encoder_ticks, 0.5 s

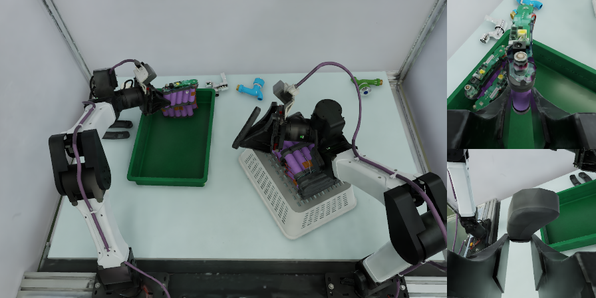R joints 24 89 52 44 -61 28, 295 -3 274, 9 99 5, 93 -7 -37, 25. L joints 8 120 90 -8 60 37, 528 243 160, 51 -81 -30, -85 -52 -5, 21. Camera -177 4 963, 54 6 -84, 2 -100 -6
2316,3066,2639,2545,1358,2366,25,2136,3413,3073,1952,2732,2470,21

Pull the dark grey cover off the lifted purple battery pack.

2336,3170,2765,2457,1263,2066,0,2134,3419,3100,1912,2792,2459,0
